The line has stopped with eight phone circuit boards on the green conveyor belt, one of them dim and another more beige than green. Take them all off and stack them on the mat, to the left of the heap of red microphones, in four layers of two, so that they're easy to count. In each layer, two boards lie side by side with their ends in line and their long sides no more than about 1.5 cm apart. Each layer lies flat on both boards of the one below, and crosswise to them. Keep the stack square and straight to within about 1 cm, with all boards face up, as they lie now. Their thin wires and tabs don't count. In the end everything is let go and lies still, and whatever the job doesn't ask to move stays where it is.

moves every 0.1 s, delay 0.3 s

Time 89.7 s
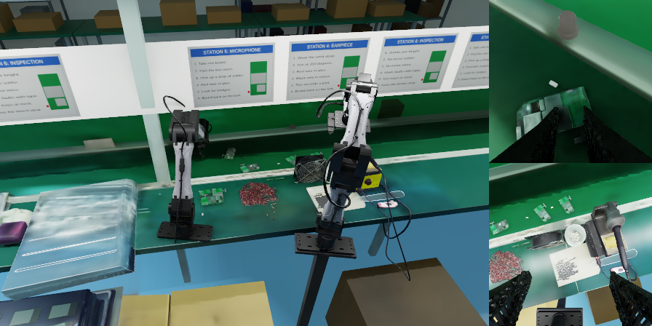C539 R594652481501589546600503491094 L433729551451572548570500572030

L502503498
L501502499
L501502499
L501502499
L501502498
L501502499
L501502499
L501502499
L501502499
L501500498
L501497497498500500500
L501493496
L501489497
L499488494496501502539
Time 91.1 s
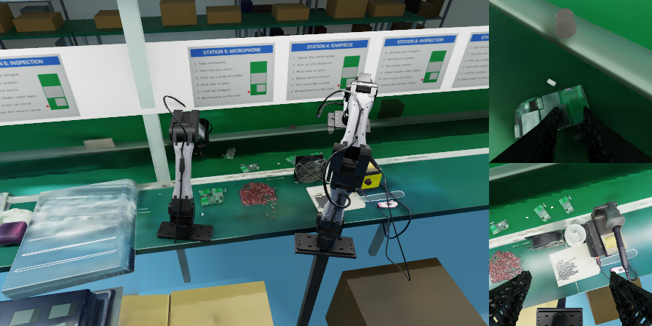C539 R594652481501589546600503491094 L434729551452573548570500571030

L498488491494502504539
L496488488483508509522
L491485487474513515500
L487483485459523519500
L482485485449532521500
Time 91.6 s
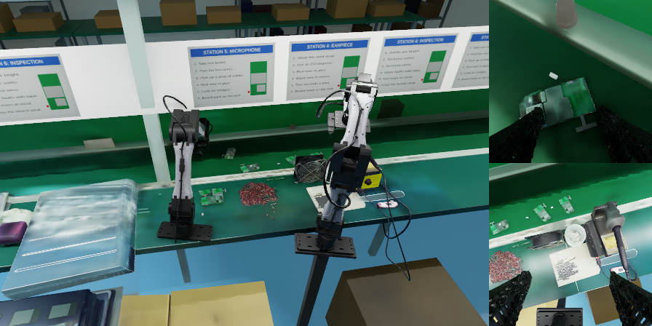C539 R594652481501589546600503491094 L435729549454577543572504569068

L484487489448542510500
L487488488449548497500
L488489489458552485500
L483490491467552477500
L480492492478547476500
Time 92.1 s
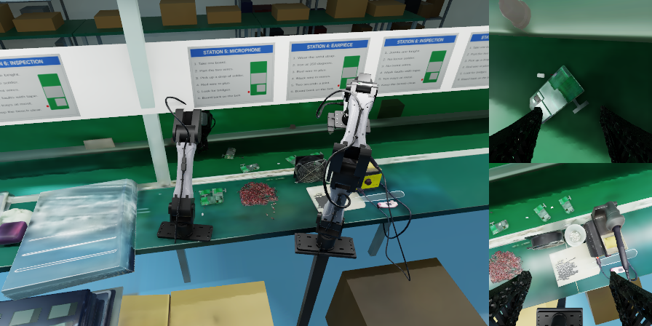C539 R594652481501589546600503491094 L438725547460589519590535527068

L480494497487543476500
L481498500494533483500
L481500505499524488500
L480502507502514496500
L478503510504506501500
